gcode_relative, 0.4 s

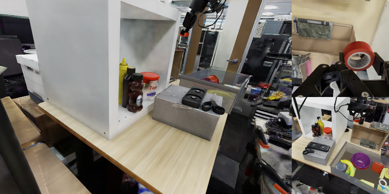R 593 -230 340, 31 1 -95, -7 100 -1, 49. Camera 310 588 313, 46 -79 -40, -84 -54 10

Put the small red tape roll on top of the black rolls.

G91 G1 X43.6 Y-8.4 Z15.2 A-0.1 B0.1 C0.1 S9.8
